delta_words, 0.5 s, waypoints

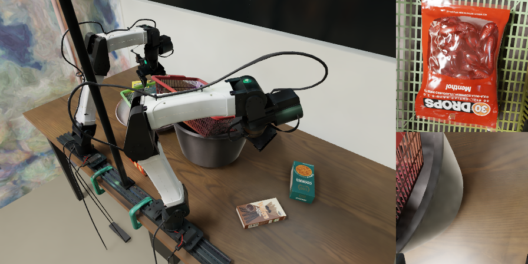R 165 465 561, 18 74 65, 72 35 -60, 66. L -215 572 1054, -14 97 18, 80 0 61, 69. Camera 759, 1 64 77, 100 -1 0

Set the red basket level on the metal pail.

R up 50 away 65 tipnear 9 cw 6 tipleft 5 close 1 L left 1 up 1 tipaway 0 open 1
